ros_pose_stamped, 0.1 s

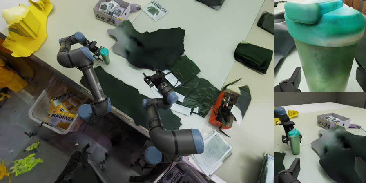R 510 31 336, 46 85 -26, 88 -48 0, 88. L 539 521 87, -1 -95 -31, -100 1 0, 88. Camera 14 -164 1334, 29 17 -94, 52 -86 0
right_pose: {position: {x: 0.5100, y: 0.0312, z: 0.3363}, orientation: {x: -0.682, y: -0.405, z: -0.523, w: 0.312}}
right_gripper: {position: 0.0876}
left_pose: {position: {x: 0.5391, y: 0.5208, z: 0.0873}, orientation: {x: 0.571, y: -0.573, z: 0.413, w: 0.419}}
left_gripper: {position: 0.0876}

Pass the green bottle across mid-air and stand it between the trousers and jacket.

right_pose: {position: {x: 0.5056, y: 0.0245, z: 0.3432}, orientation: {x: -0.682, y: -0.406, z: -0.522, w: 0.313}}
left_pose: {position: {x: 0.5391, y: 0.5304, z: 0.0977}, orientation: {x: 0.571, y: -0.573, z: 0.413, w: 0.419}}
